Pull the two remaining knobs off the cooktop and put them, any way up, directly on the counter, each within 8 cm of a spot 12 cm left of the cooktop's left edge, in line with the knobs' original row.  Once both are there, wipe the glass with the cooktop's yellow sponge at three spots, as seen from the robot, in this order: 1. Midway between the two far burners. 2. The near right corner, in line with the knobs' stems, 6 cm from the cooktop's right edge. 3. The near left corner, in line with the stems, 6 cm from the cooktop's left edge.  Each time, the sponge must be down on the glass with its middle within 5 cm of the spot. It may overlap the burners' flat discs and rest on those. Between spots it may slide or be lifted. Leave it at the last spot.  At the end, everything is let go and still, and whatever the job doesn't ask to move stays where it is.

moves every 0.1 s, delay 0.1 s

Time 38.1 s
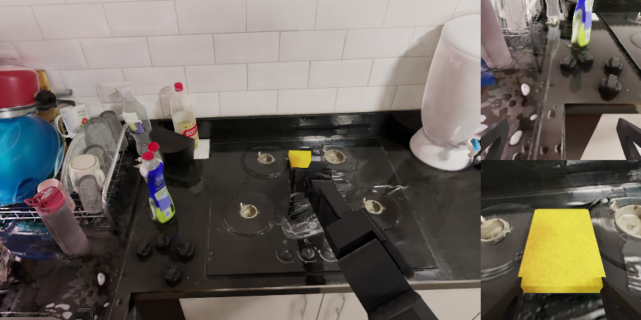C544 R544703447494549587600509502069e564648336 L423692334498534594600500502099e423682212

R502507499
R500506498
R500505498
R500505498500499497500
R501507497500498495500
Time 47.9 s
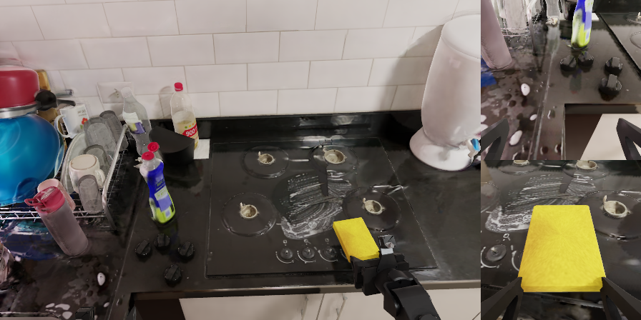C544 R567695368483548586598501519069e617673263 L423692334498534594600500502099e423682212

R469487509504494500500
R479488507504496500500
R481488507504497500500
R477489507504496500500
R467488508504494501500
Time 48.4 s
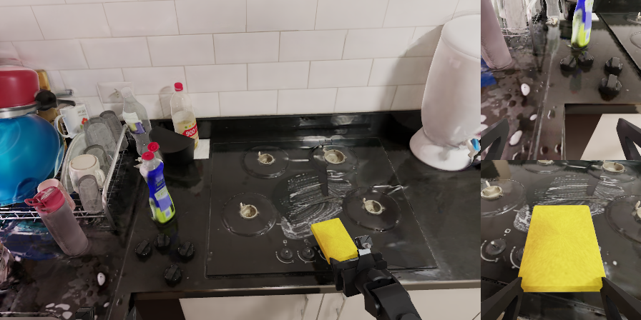C544 R554695369476547585596500527069e613676267 L423692334498534594600500502099e423682212

R481490507503497500500
R484491508503497500500
R479492508503496499500
R469492509503495500500
R483494509502498501500
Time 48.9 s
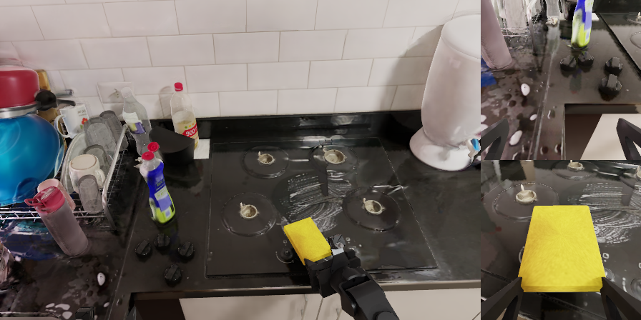C544 R536694368465546582592501539069e606680273 L423692334498534594600500502099e423682212

R487497509502498500500
R482499510502497499500
R473498511502495499500
R483496510502498500500
R487499510502499499500e487505508
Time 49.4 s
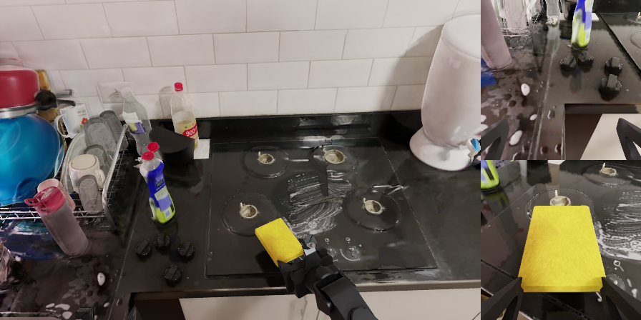C544 R521694368457545578588502548069e598683279 L423692334498534594600500502099e423682212

R482502509501497498500e484506509
R473501510501496500500
R474505511502497500500
R479514511502499499500
R489517510
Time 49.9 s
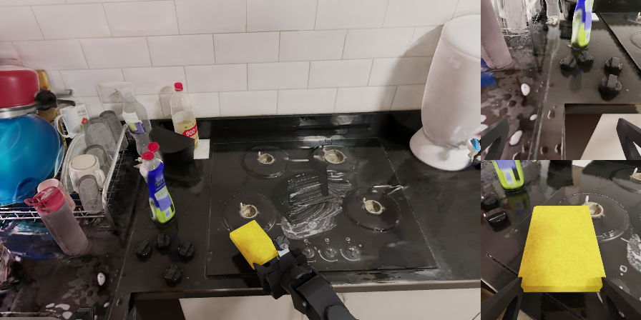C544 R506698369451545575584500555069e589687283 L423692334498534594600500502099e423682212

R493519509
R498519510
R501517509
R501515506
R503513506
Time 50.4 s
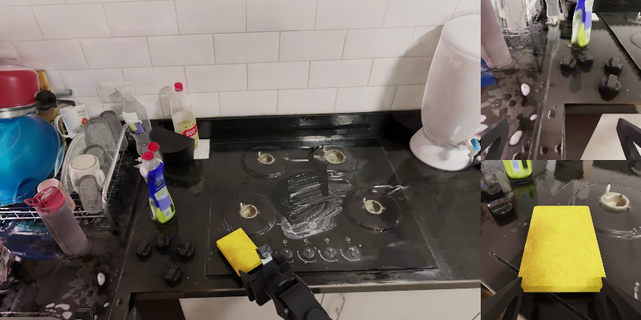C544 R500705369451545575583500555069e583689284 L423692334498534594600500502099e423682212

R503512505
R502509505
R502505506
R501505505
R503504505
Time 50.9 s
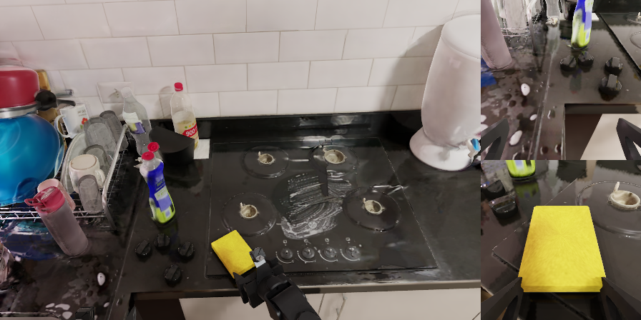C544 R495707369450544575583500555069e579690284 L423692334498534594600500502099e423682212

R504504506
R503504507
R501503506
R503503507
R507503507
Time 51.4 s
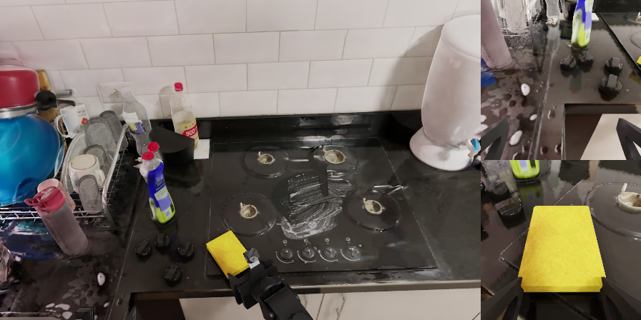C544 R492708368450544575584501555069e577690284 L423692334498534594600500502099e423682212

R510503508
R511503508
R511503509
R511502508
R510502508
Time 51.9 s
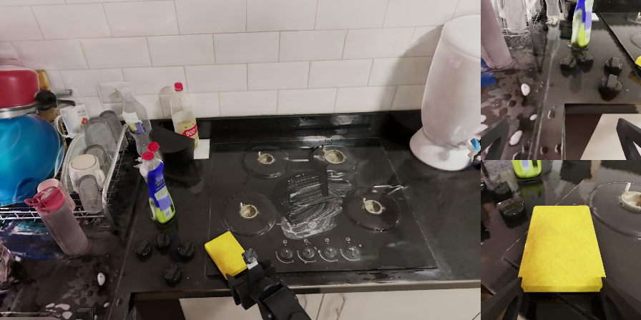C544 R492708368451544575584500555069e576690284 L423692334498534594600500502099e423682212

R508502505
R506501504
R505501502
R503501502
R503501501
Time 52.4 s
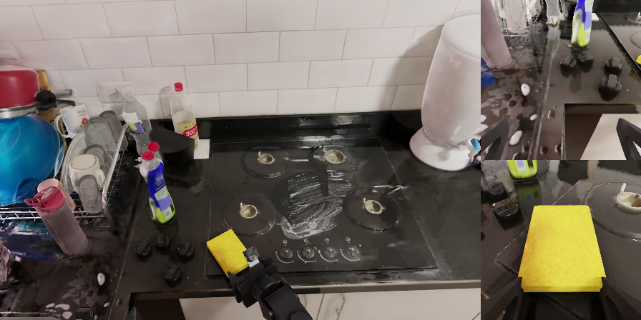C544 R493708370452544576584500554069e576690285 L423692334498534594600500502099e423682212

R502501500
hold
hold
hold
R500500500500499500532
R500500500499499500532
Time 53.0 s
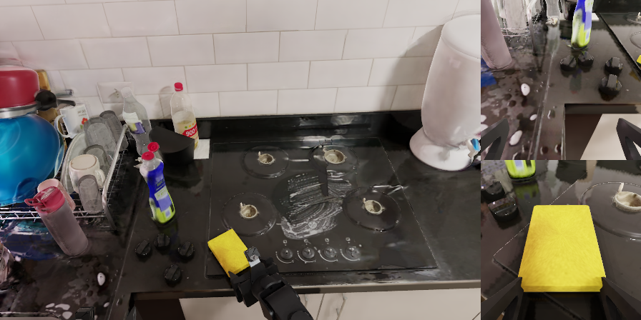C544 R494708370452544576584499554079e577690285 L423692334498534594600500502099e423682212

R500499500500500501521
R497496501
R497497499
R497498499
R498498500
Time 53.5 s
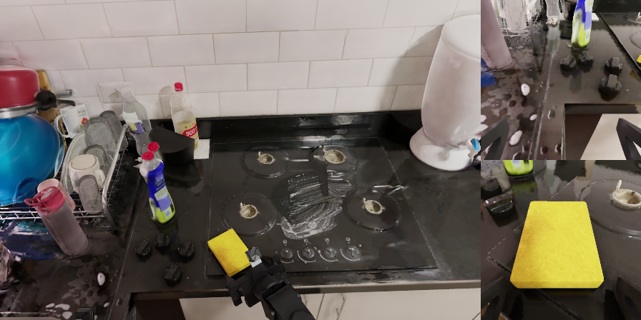C544 R495709370452545576584499554099e578690284 L423692334498534594600500502099e423682212

R501491495
R505485490
R507472482
R513467475
R513468471
R511470471
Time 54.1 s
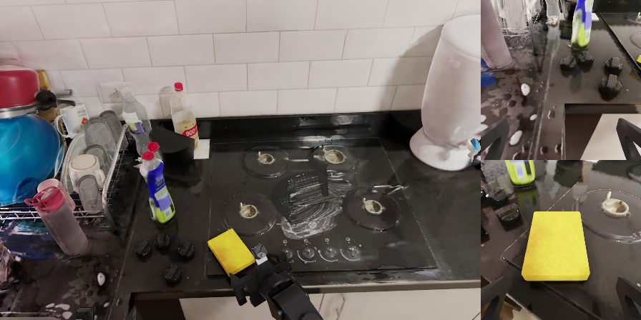C544 R499698364453546575584499554099e582689283 L423692334498534594600500502099e423682212

R505480482
R501491489
R500501493
R500502494
R500502493
R500502493
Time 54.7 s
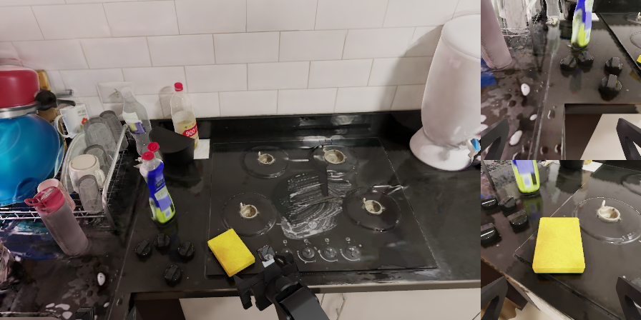C544 R500693361452544576584500554099e585689280 L423692334498534594600500502099e423682212

R500502495
R501500498
R500500499
hold
hold
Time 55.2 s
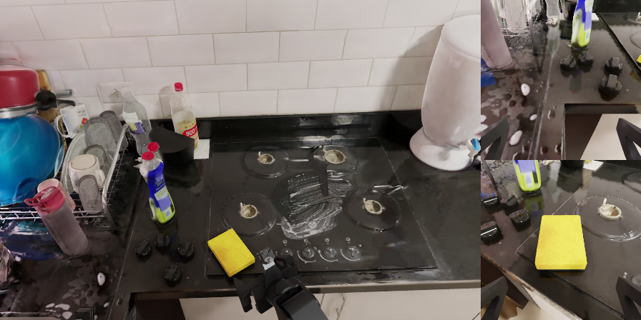C544 R501693360451544576584500554099e585689279 L423692334498534594600500502099e423682212

hold
hold
hold
hold
hold
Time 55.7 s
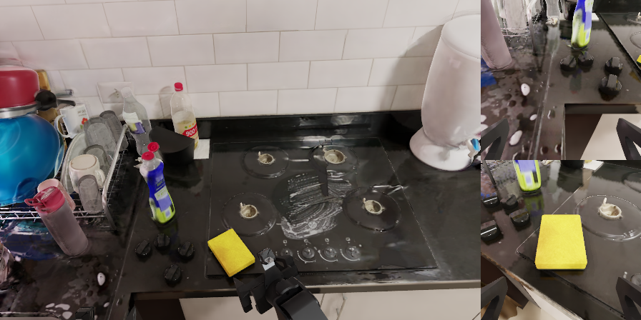C544 R501693360451544576584500554099e585689279 L423692334498534594600500502099e423682212

hold
hold
hold
hold
hold
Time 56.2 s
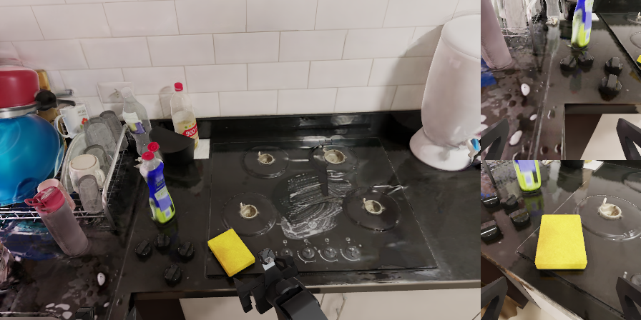C544 R501693360452544576584500554099e585689279 L423692334498534594600500502099e423682212

done
